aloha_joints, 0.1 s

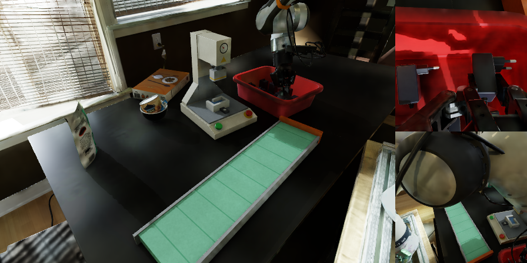R joints -37 50 -8 -82 7 105 -25, 437 -395 91, -33 32 -89, 38 91 19, 28. Camera 191 502 535, 51 -63 -59, -80 -60 -4
[-0.640, 0.873, -0.132, -1.438, 0.114, 1.829, -0.432, 0.32]

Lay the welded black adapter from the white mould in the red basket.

[-0.637, 0.931, -0.136, -1.413, 0.089, 1.869, -0.458, 0.01]
